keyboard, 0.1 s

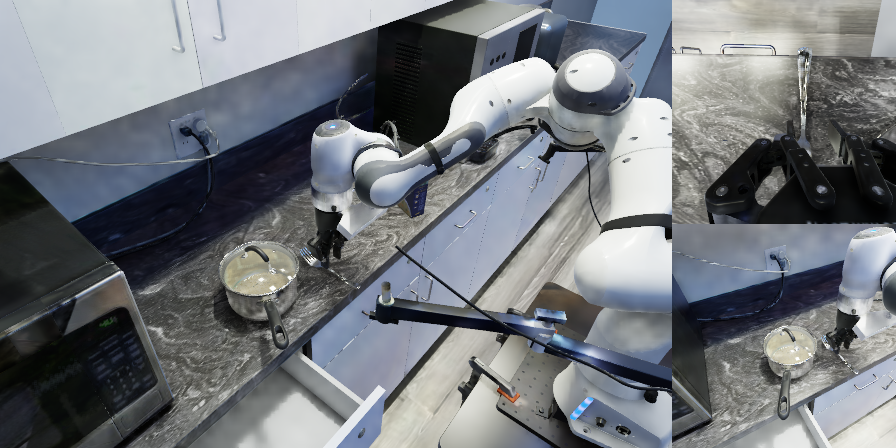R -11 749 819, 0 100 -1, -64 -1 -77, 42. Camera 798, 0 62 79, 100 0 0

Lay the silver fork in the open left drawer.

> d2 w1
